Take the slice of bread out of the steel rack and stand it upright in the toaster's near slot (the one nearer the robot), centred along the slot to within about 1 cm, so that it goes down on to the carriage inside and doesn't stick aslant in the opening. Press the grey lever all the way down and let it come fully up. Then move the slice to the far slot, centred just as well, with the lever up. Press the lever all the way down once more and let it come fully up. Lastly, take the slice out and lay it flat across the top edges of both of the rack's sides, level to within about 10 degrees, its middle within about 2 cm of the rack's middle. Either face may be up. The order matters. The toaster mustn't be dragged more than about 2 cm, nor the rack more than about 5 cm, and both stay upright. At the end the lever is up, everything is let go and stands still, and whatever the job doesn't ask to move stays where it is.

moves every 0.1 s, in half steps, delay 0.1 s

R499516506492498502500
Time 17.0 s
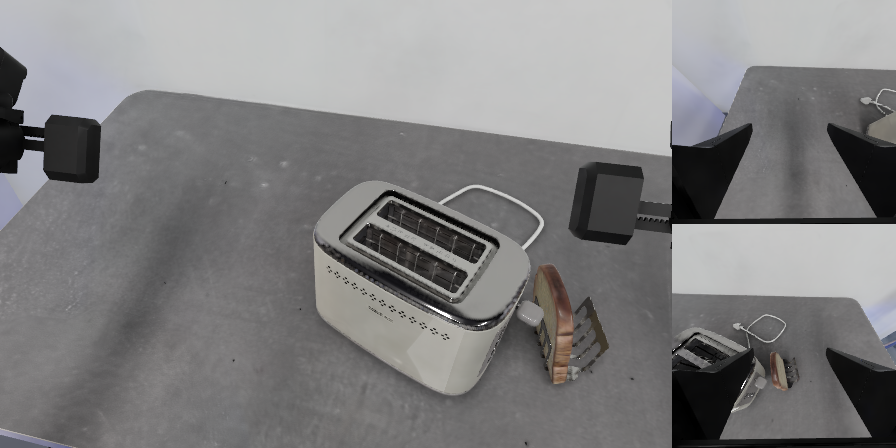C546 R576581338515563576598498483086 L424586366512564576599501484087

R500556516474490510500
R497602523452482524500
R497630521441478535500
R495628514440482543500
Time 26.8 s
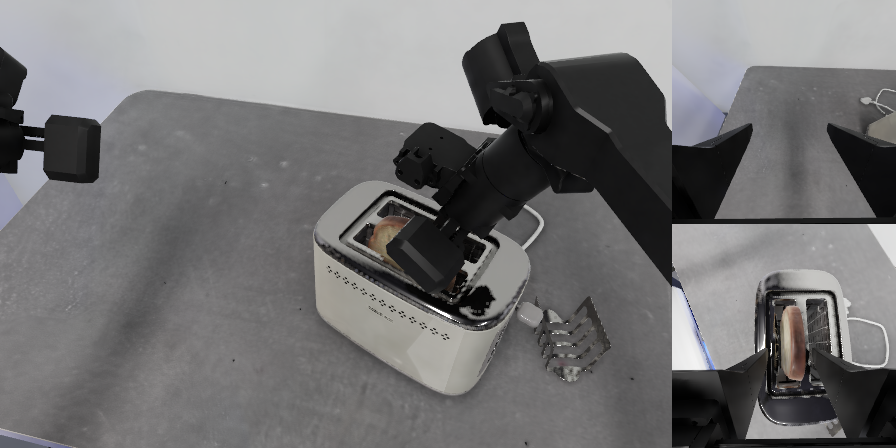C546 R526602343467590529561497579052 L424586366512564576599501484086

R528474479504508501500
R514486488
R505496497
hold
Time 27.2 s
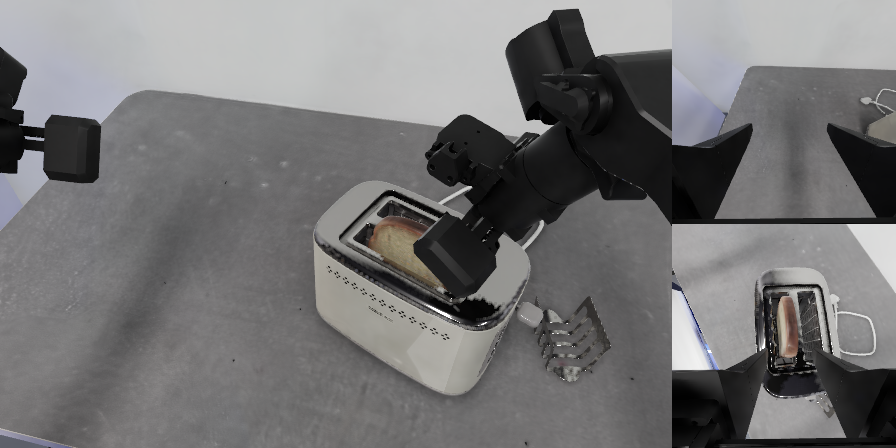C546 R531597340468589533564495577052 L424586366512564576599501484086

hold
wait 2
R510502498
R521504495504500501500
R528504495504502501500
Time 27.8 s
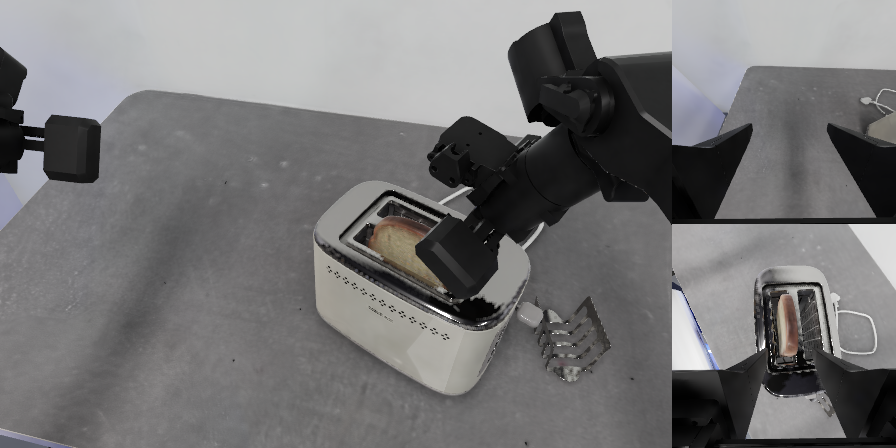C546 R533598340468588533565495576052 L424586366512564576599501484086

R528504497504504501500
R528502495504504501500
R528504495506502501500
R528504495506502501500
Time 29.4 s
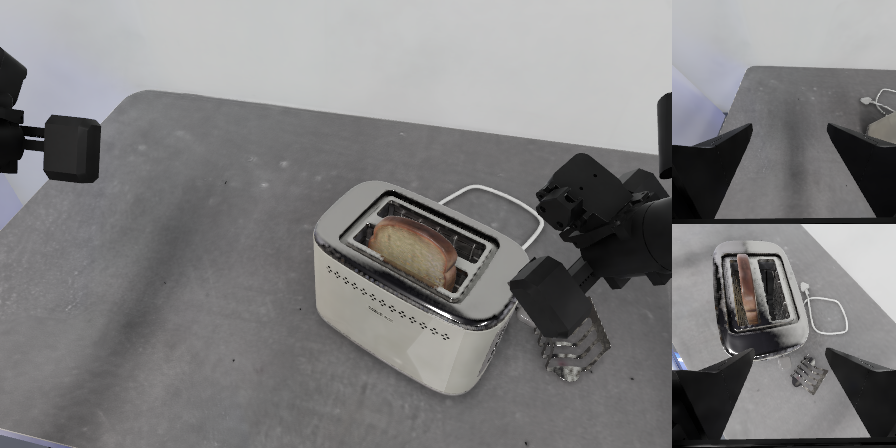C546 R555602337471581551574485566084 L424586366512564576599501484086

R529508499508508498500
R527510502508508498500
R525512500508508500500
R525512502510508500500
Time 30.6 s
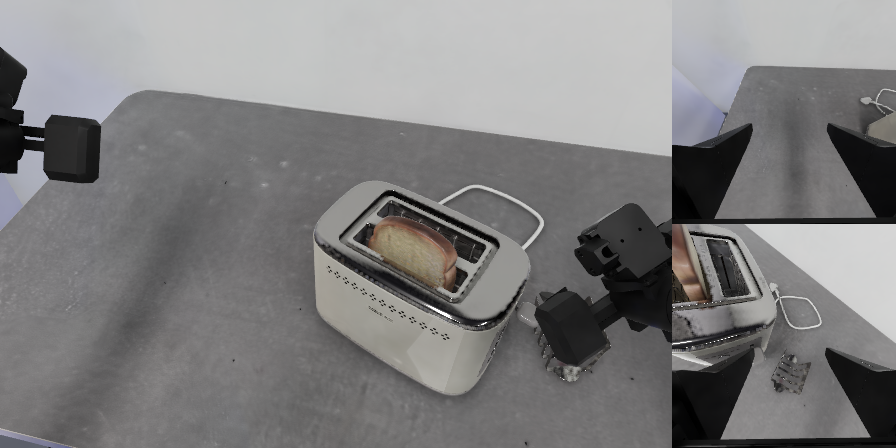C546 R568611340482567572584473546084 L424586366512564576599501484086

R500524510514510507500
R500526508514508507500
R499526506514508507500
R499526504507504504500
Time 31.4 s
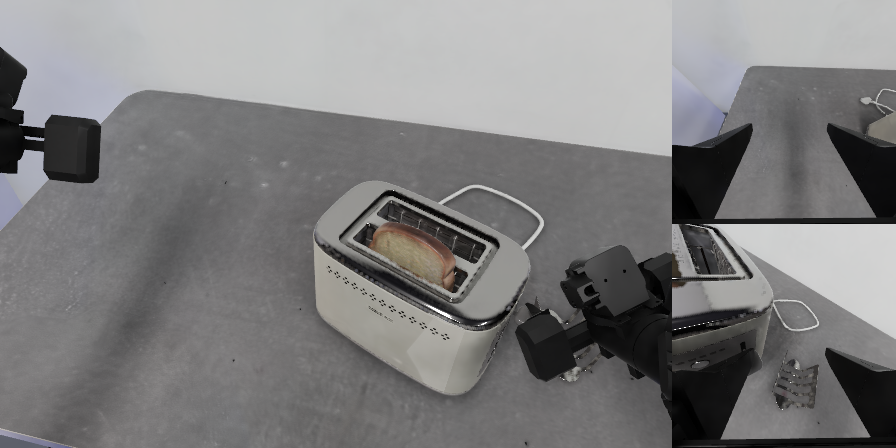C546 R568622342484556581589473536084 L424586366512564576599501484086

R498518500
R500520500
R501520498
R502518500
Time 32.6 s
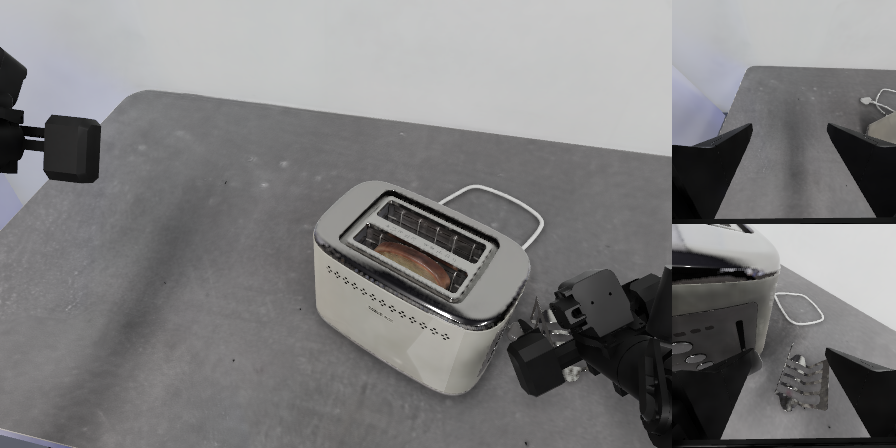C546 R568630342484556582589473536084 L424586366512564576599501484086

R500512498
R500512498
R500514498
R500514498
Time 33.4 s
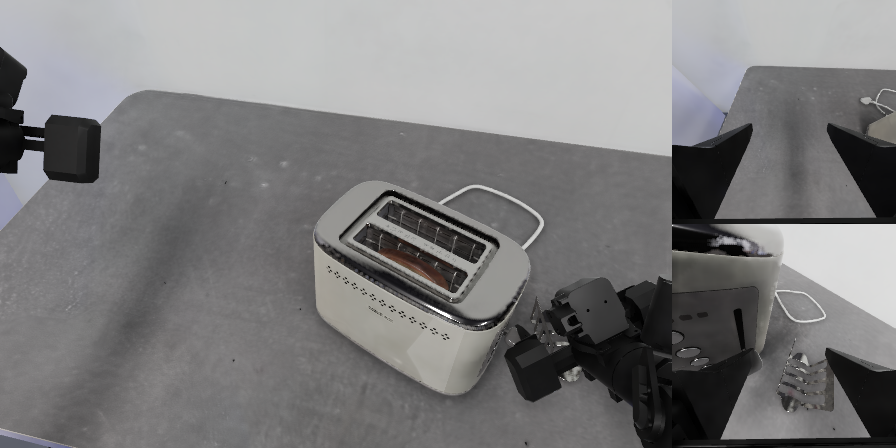C546 R568633342484555582589473536084 L424586366512564576599501484086

R498514499
R499512496
R499512496
R499512496
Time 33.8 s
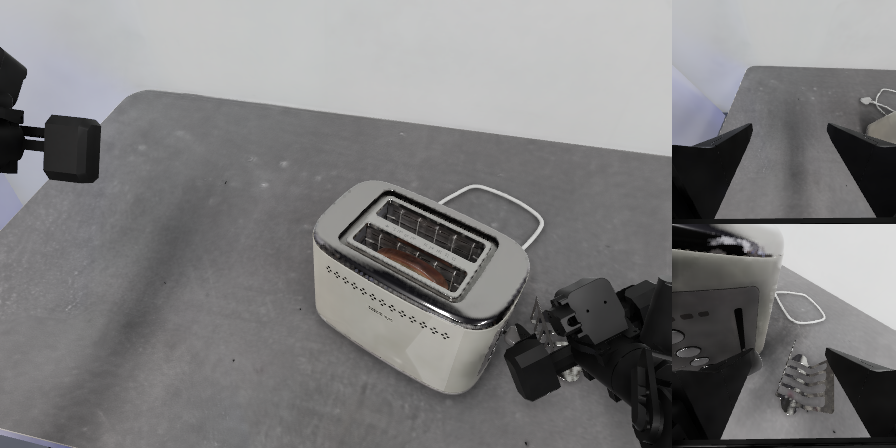C546 R568632342484554583589472536084 L424586366512564576599501484086

R499512496
R499512496
R499512496
R499512496
R499512496
R499498496
R499484496
R500462498
R500448498
R501434498
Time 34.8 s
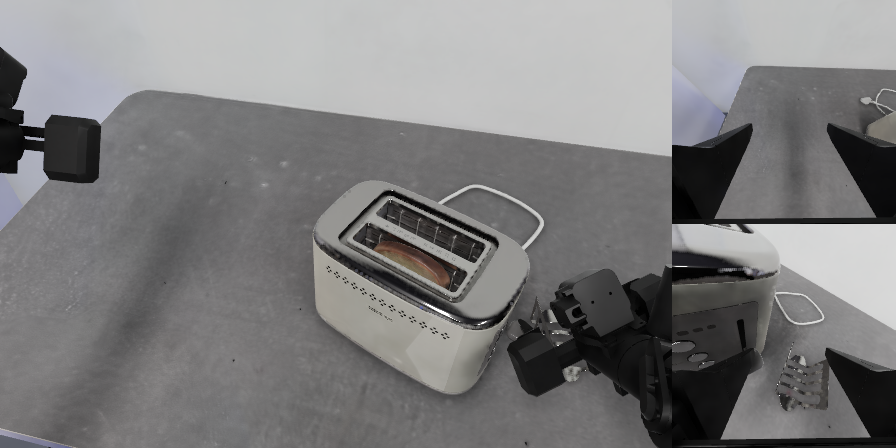C546 R568628342484556581589473536084 L424586366512564576599501484086

R501426498496500499500
R497420486484492494469
R490418476473486492469
R480436476474484494482
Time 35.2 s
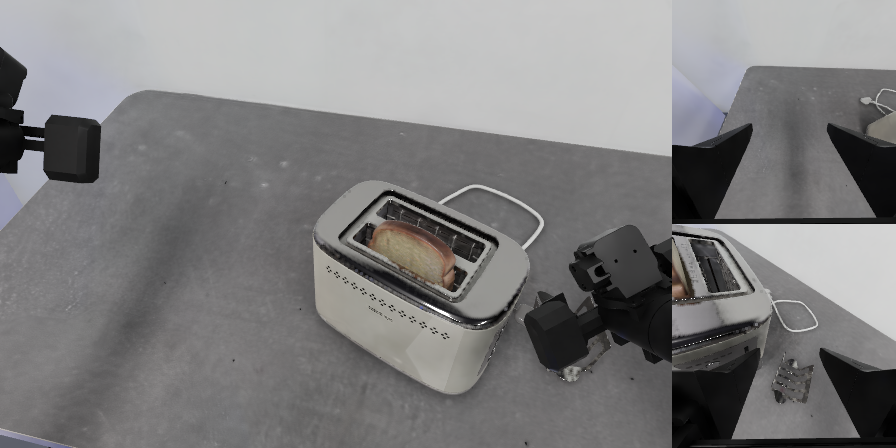C546 R568613340483562576587474541059 L424586366512564576599501484086

R471456480477484499500
R469476489484486502500
R474484494488490501500
R475490500490492500500
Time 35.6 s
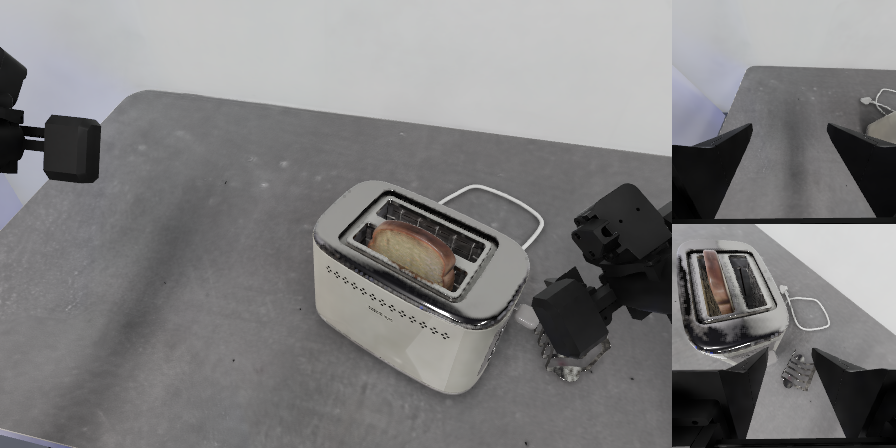C546 R563605337476572565582480553051 L424586366512564576599501484086

R475488500492490500500
R473490500494490501500
R474492502494492501500
R474492504494494501500
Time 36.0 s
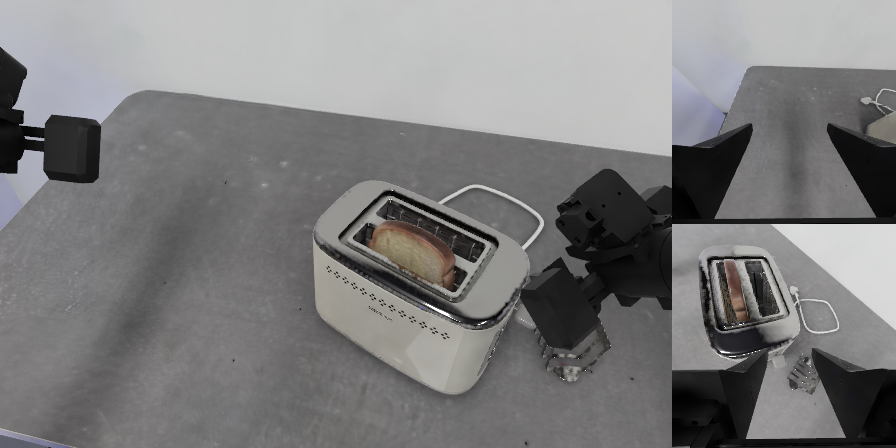C546 R557603337472576559579484559051 L424586366512564576599501484086

R474490504492494502500
R474490504494494501500
R475490506494492501500
R486496503
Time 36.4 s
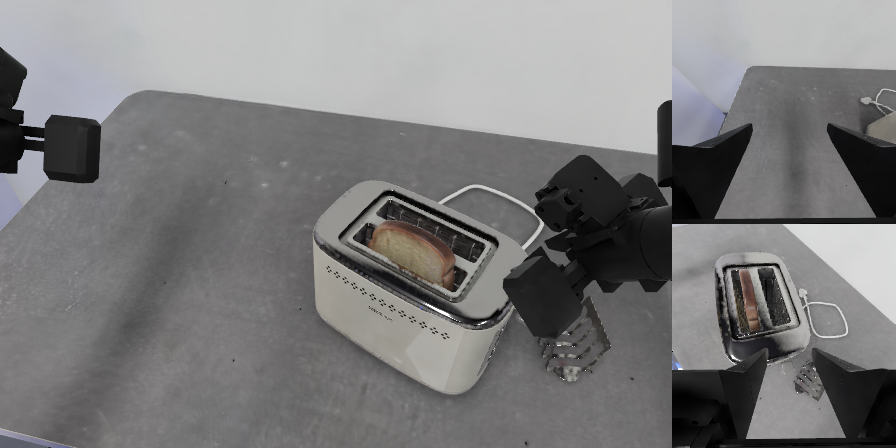C546 R552601338468578554576487564051 L424586366512564576599501484086

R488494503
R484492504498496500500
R484492504
R481488505496496501500
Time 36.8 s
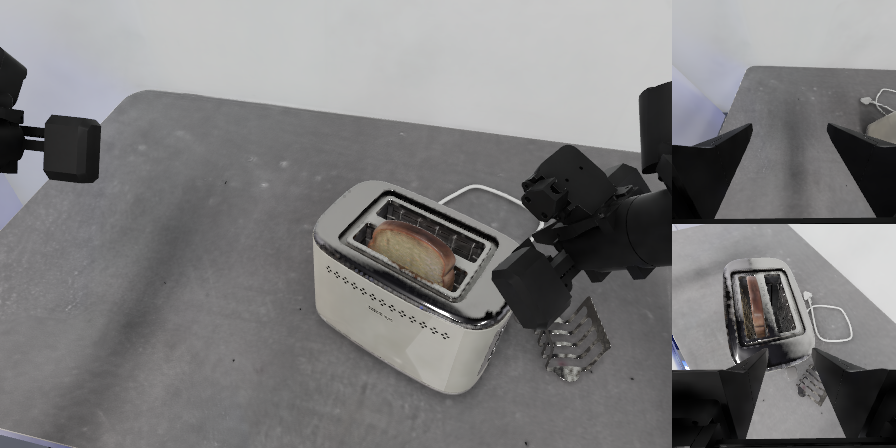C546 R549600338466579552574489566051 L424586366512564576599501484086

R473484509494494501500
R467472510494494501500
R465464510495494503500
R479474505
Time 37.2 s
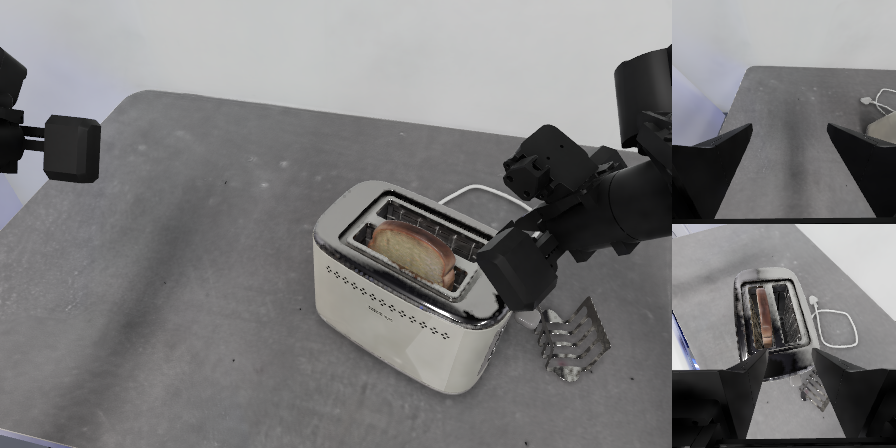C546 R544595340463580547572492569051 L424586366512564576599501484086

R494492501
hold
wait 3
R491506504
R481512507500496500500
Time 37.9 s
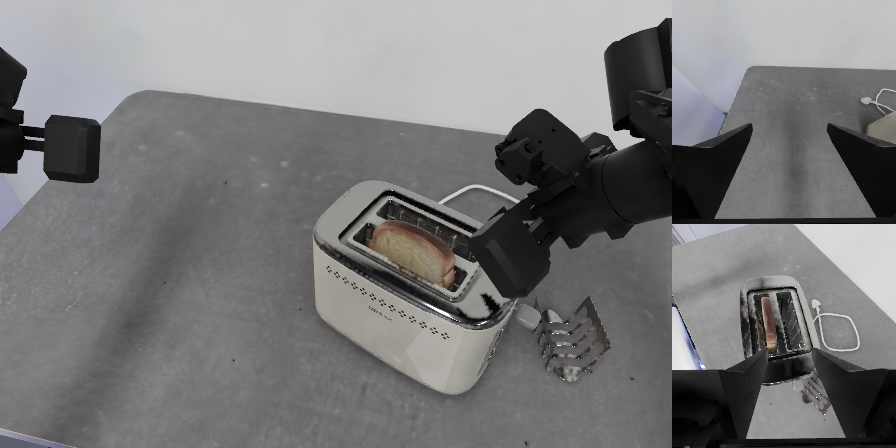C546 R542593341462580546571493570051 L424586366512564576599501484086

R480514509498494500500
R480514509498494499500
R480516509498494500500
R480516509500494500500
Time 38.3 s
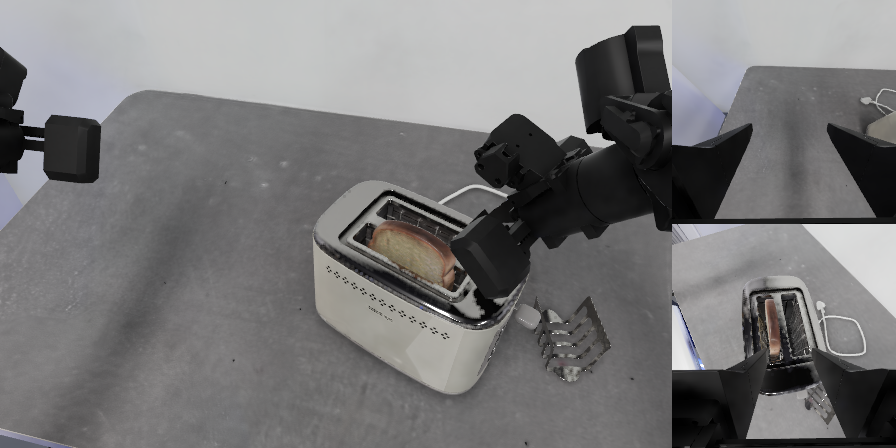C546 R538596342461581544568494573051 L424586366512564576599501484086

R481518509498494500500
R479516507
R480516509498496500500
R480516509500494500500
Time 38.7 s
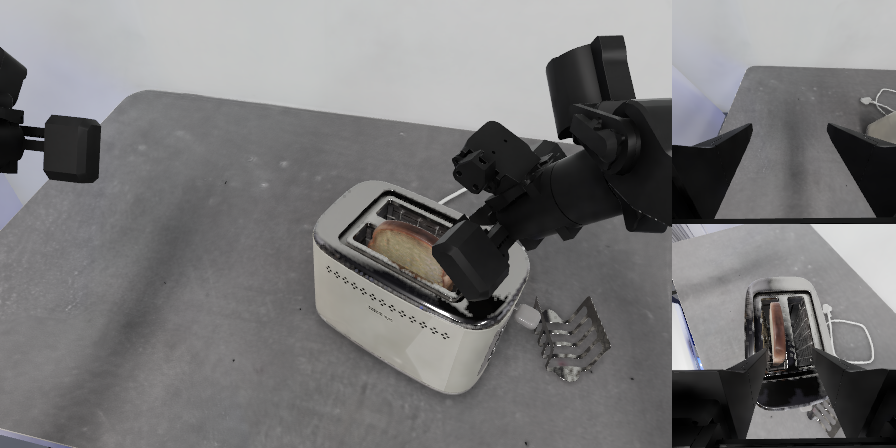C546 R533599344459581542566494575051 L424586366512564576599501484086

R479516507498494500500
R480518509
R480518509498496500500
R480516509500494500500
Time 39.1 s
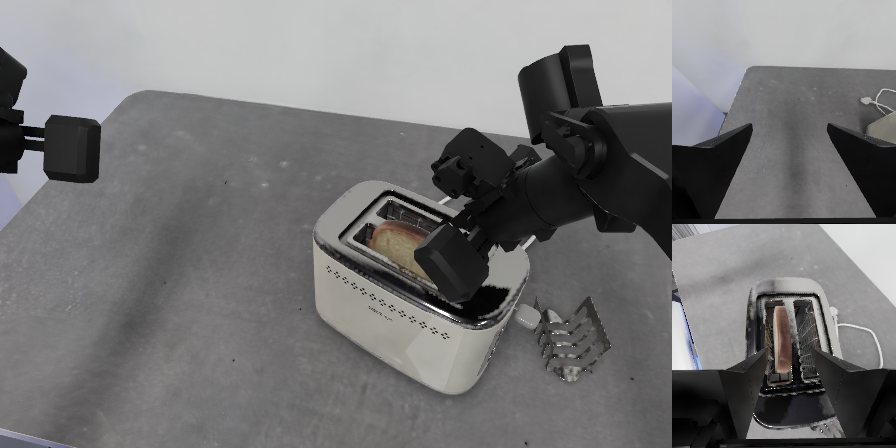C546 R529603345457581540563495578051 L424586366512564576599501484086

R480518509500494498500
R481518509
R481518509498496500500
R482516511498496500500
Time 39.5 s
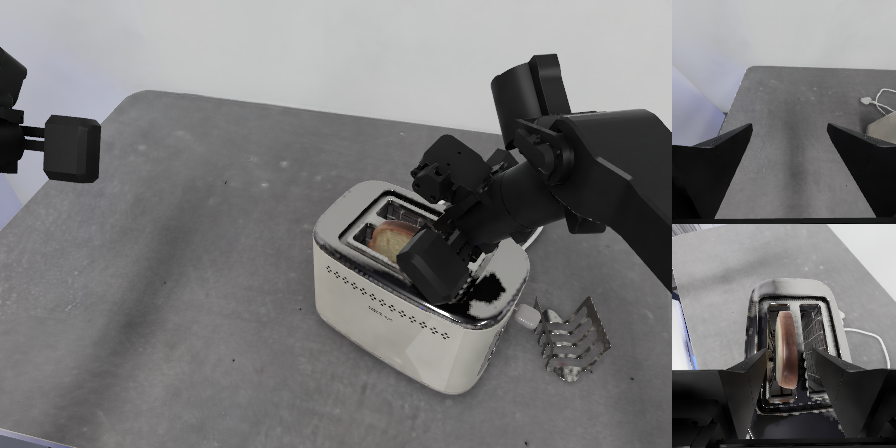C546 R525606347456582538560495580051 L424586366512564576599501484086

R486510501500498500460
R487504491500500500460
R493500489500500500464
R497498497500500500485
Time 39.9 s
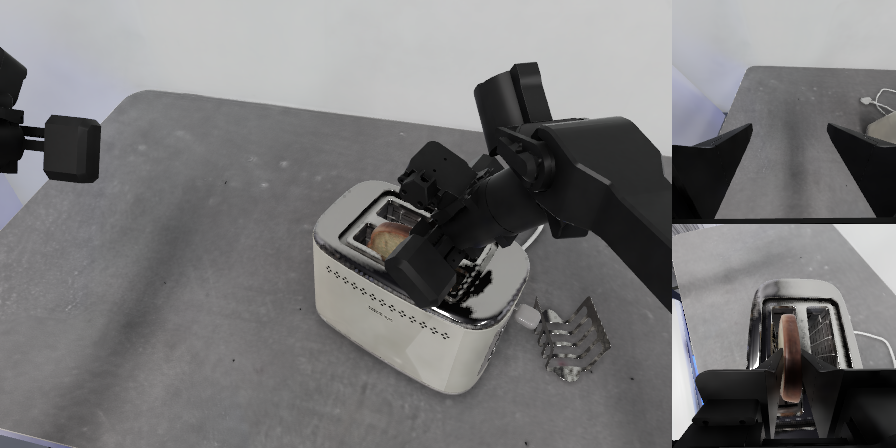C546 R523608347456582537559495580011 L424586366512564576599501484086

R500500500500500500494
R500500500500500500494
R500482500500500500494
R500464500
R500448500
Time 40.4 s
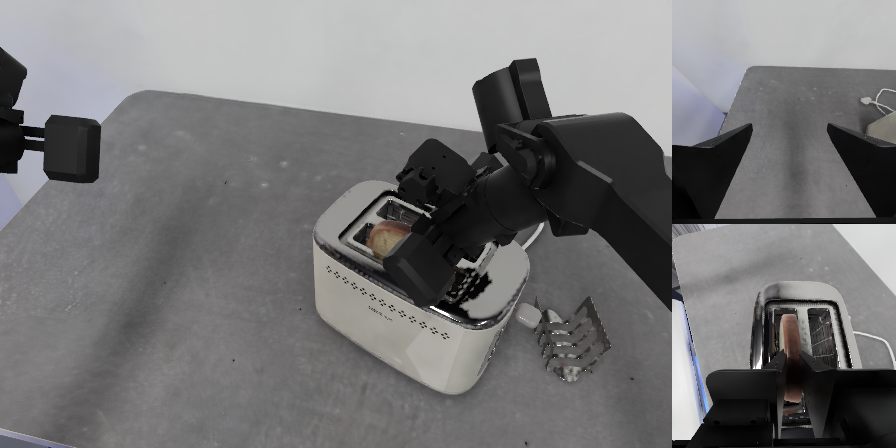C546 R522606346456582537559495580007 L424586366512564576599501484086

R500446500
R498442500
R498440500
R500438498
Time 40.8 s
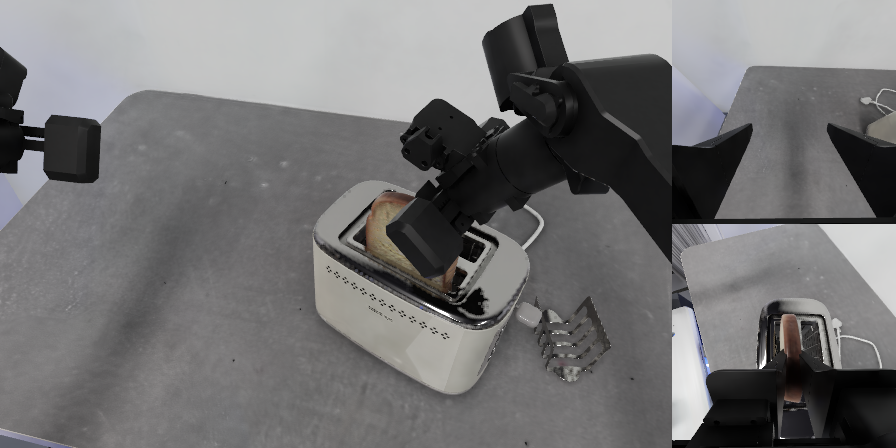C546 R522594347456581537559495580007 L424586366512564576599501484086

R501434498500500502494
R503436497503500503494
R503436497
R500462498
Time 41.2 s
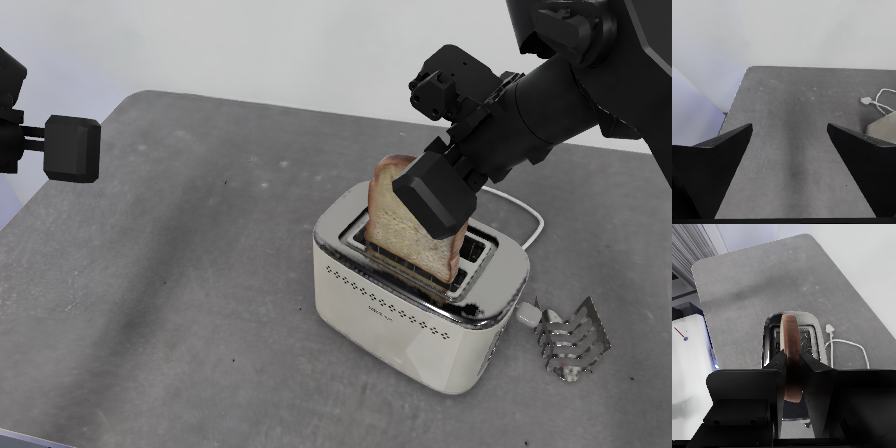C546 R522581347455581538559495580007 L424586366512564576599501484086

R500488498
hold
hold
hold
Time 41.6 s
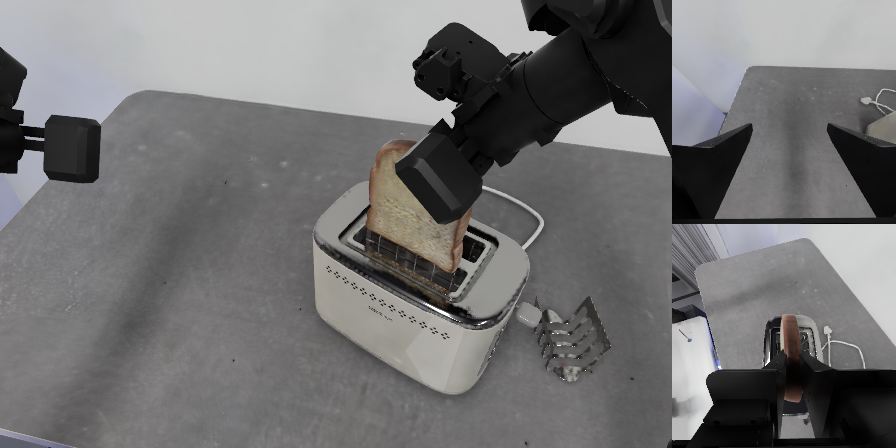C546 R522578347455580538559495580007 L424586366512564576599501484086

hold
R511488510508500500494
R521476520516500500494
R524480523516498498494
R521488520512498497494
R515502519507498496494
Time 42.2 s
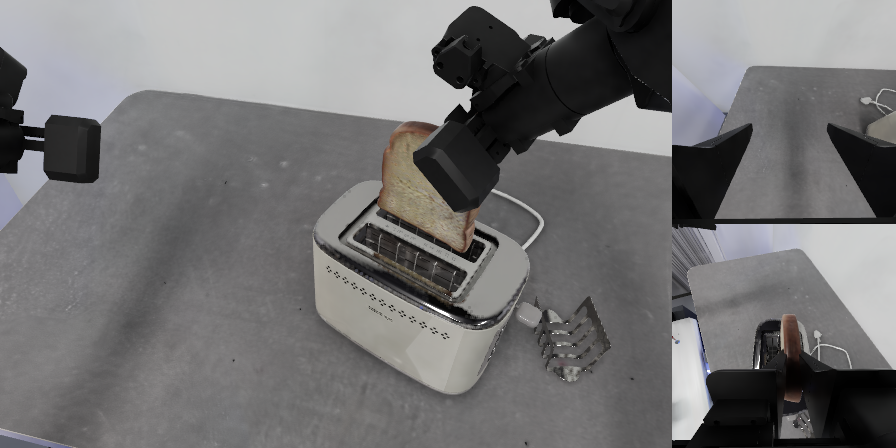C546 R526575350455577545559488580007 L424586366512564576599501484086

R513512520505500495494
R508520517501498496494
R503522514499498496494
R500526510495500497494
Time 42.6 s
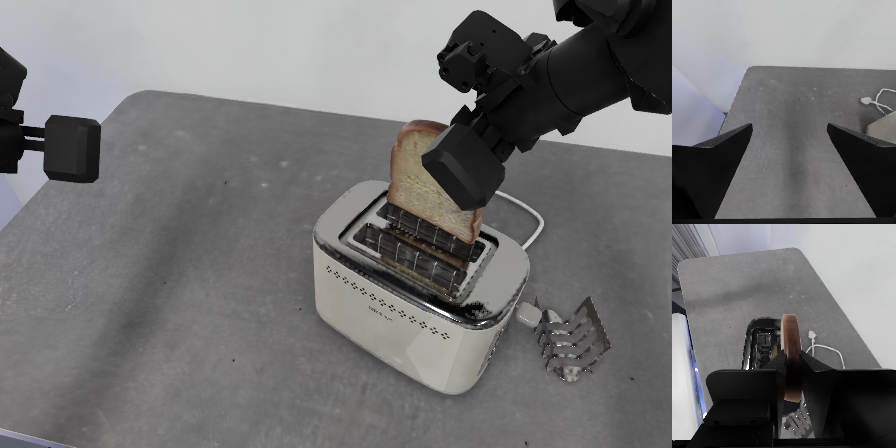C546 R528578354456577546558485580007 L424586366512564576599501484086

R498526509493500498494
R498528509491500498494
R498528509491500498494
R498526509491500498494
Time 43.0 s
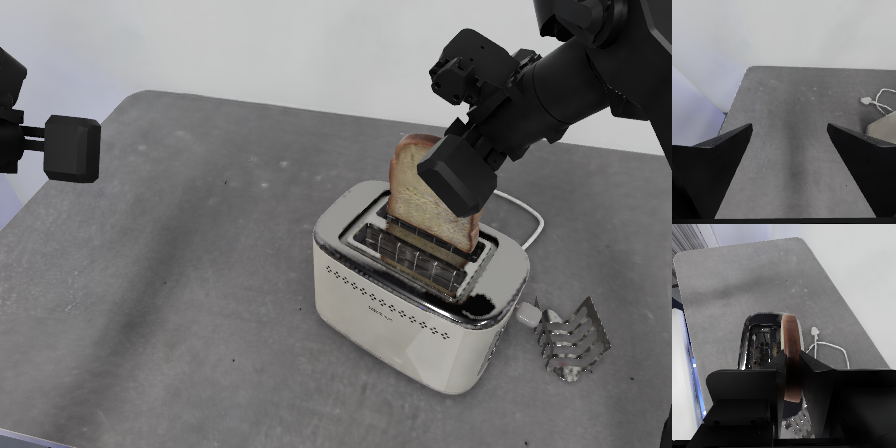C546 R528583355458580542557487581007 L424586366512564576599501484086

R498526511491500498494
R498526509492500500494
R499526506
R501528504496500501494
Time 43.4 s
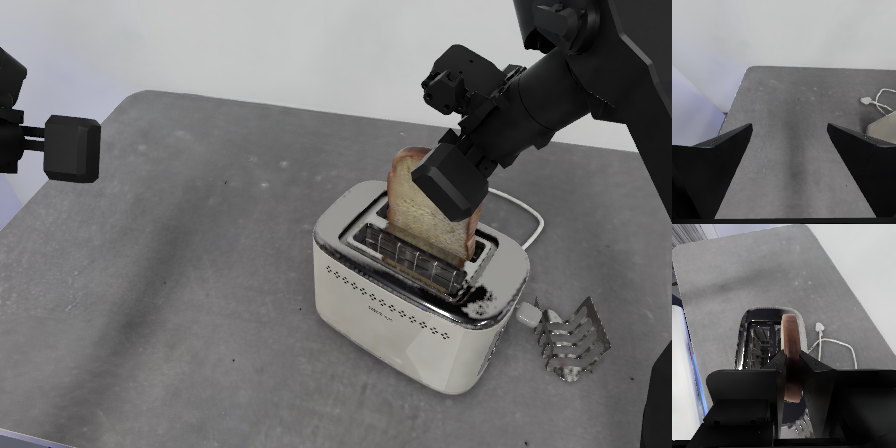C546 R528589357458583538557492582007 L424586366512564576599501484086

R501528504497500503494
R500526502
R500526500
R500526500
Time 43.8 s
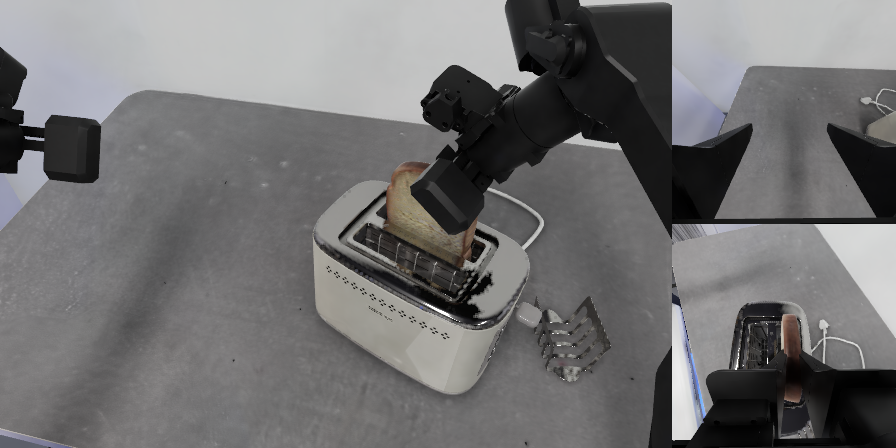C546 R528595357457583536557494582007 L424586366512564576599501484086

R500526500
R498528500
R500528500
R500528500
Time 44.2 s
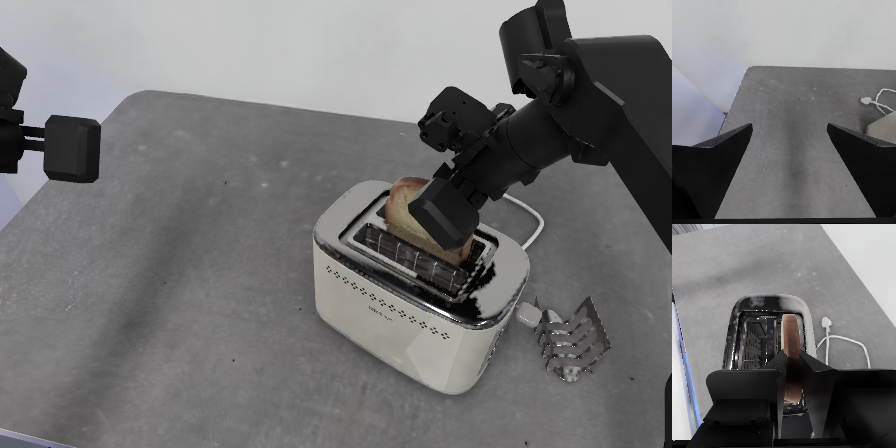C546 R528600357457583536557494582007 L424586366512564576599501484086

R500526500
R499526502
R498524500
R500512500500500500540
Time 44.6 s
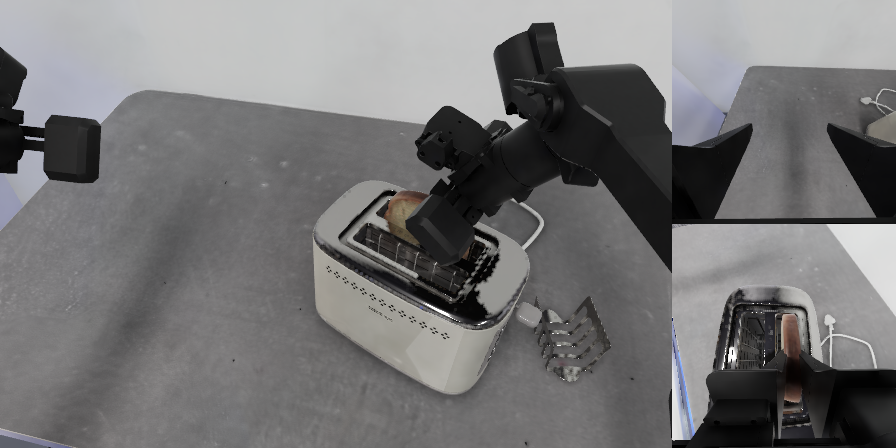C546 R528606357457583536557494582007 L424586366512564576599501484086

R500504500500500500540
R500498500500500500538
R500500500500500500517
R512488491502504500500
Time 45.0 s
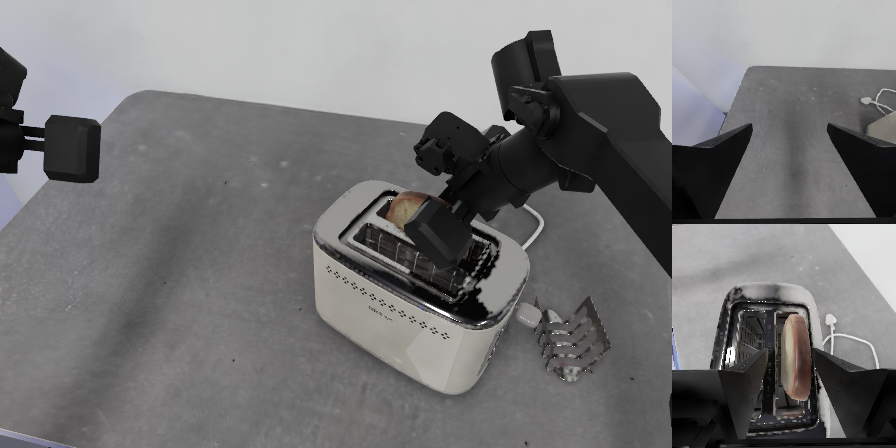C546 R528607357457583536557494582052 L424586366512564576599501484086

R526480481504506501500
R537468475506508501500
R541464474506510501500
R538468477506510501500
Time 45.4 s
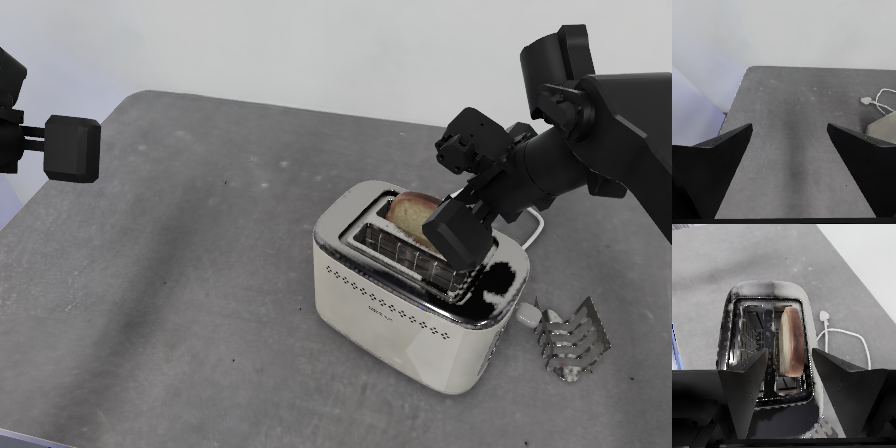C546 R534602354459582541561492579052 L424586366512564576599501484086

R530474478504508501500
R516486488
R505496497
hold
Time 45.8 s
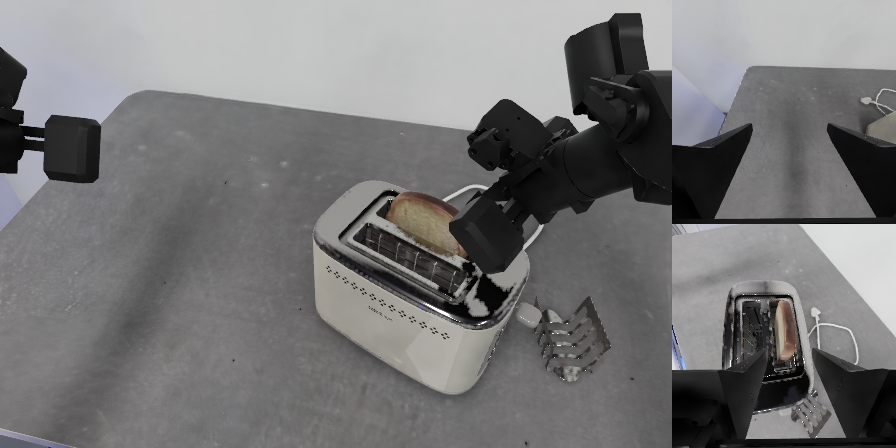C546 R539598351461580545565490575052 L424586366512564576599501484086

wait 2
R509502496502502500500
R520504491501504498500
R528504487
R528502487503504497500
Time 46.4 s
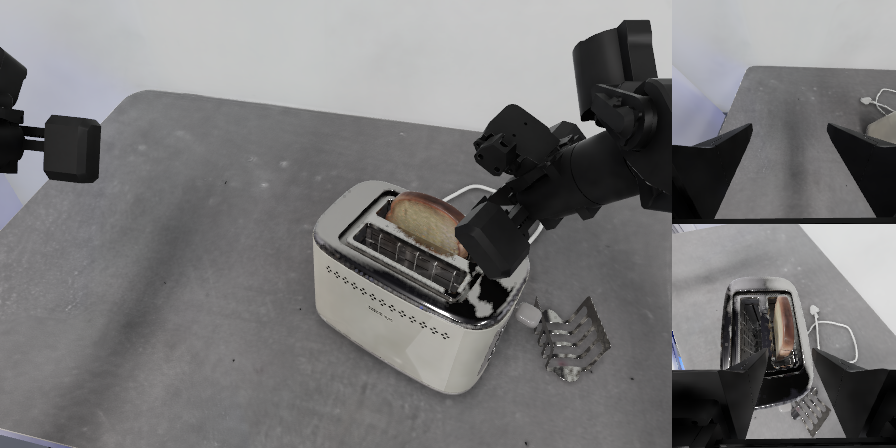C546 R541598350462580546566489574052 L424586366512564576599501484086

R528502487503504497500
R526504488
R524504488503504497500
R526504490503506497500
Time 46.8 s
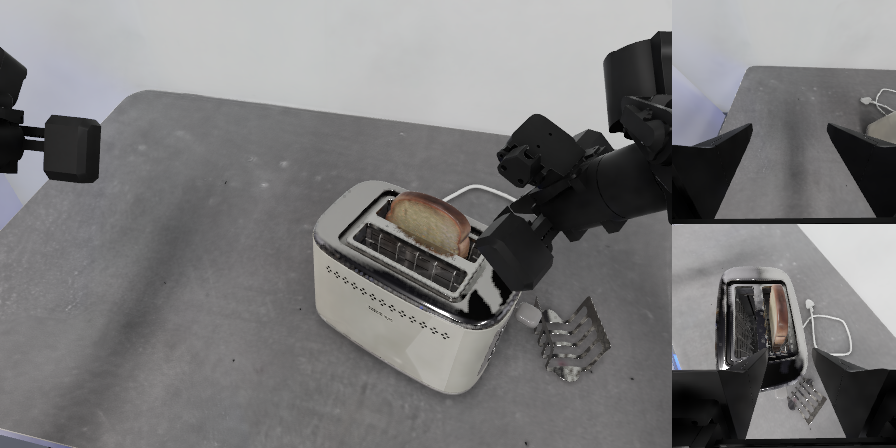C546 R547599347464580548567487573052 L424586366512564576599501484086

R526504490504506499532
R528504489504506499532
R526506488504506499519
R526504488504506499500
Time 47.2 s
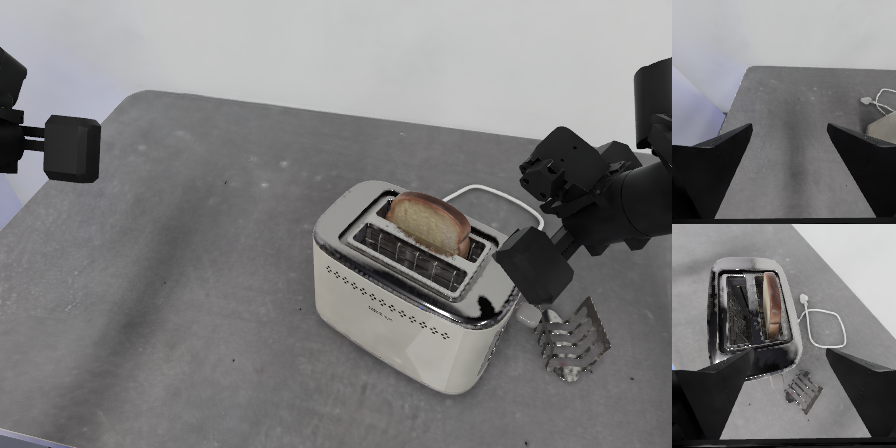C546 R552600345467579551570485569086 L424586366512564576599501484086

R526504490504506499500
R527504491503506497500
R525506492506508499500
R526506490506508499500
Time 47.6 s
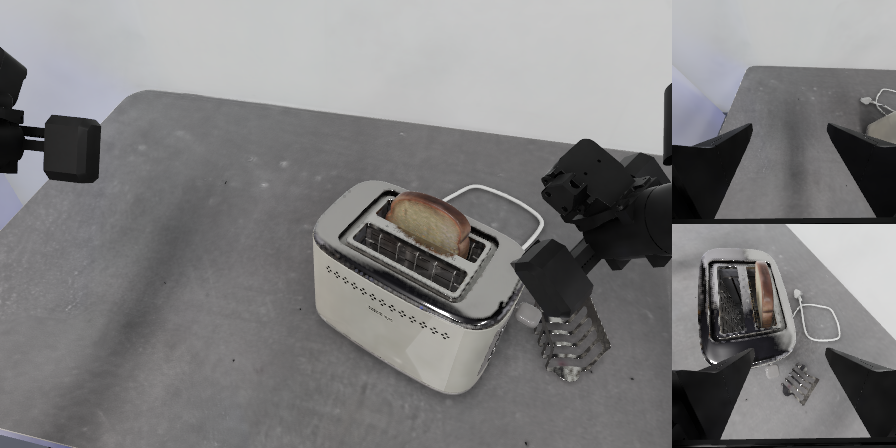C546 R557601343470578555573482566084 L424586366512564576599501484086

R526510490506508499500
R525510492506508499500
R525512494508510500500
R525512494508510500500
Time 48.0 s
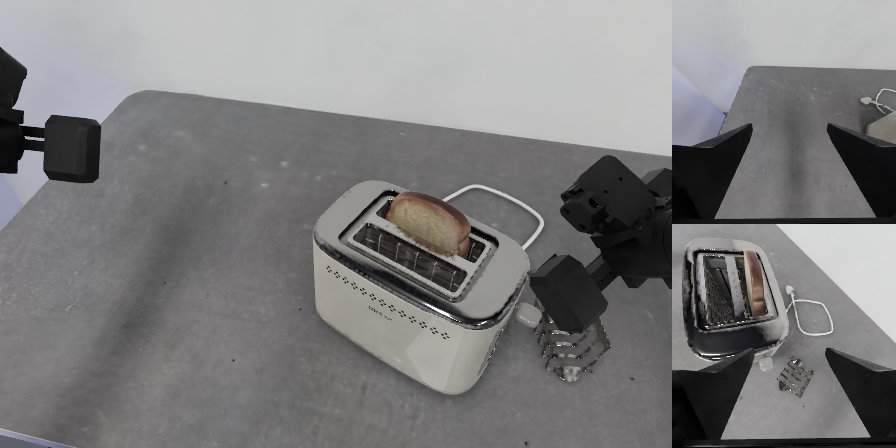C546 R562603341474576560577479561084 L424586366512564576599501484086

R523516494510510500500
R520516497513512501500
R516520500513512503500
R515524501513512503500
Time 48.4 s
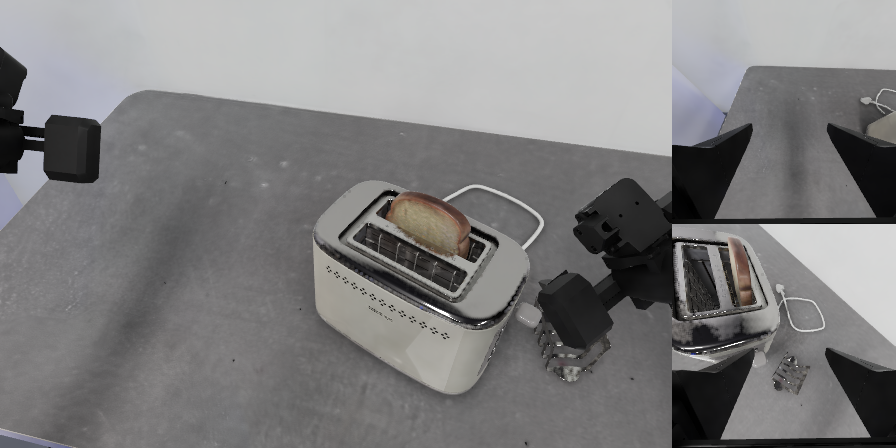C546 R566607341479571567581475553084 L424586366512564576599501484086

R511526502513510503500
R507524504514510505500
R503526505514510505500
R501526506514510507500
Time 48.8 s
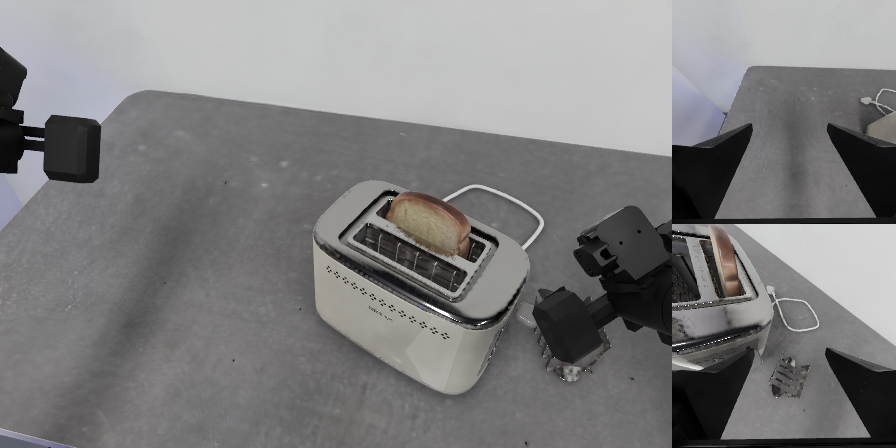C546 R568612341482564575585473544084 L424586366512564576599501484086

R499526504514508507500
R499526504512506507500
R499528502507504502500
R500526502
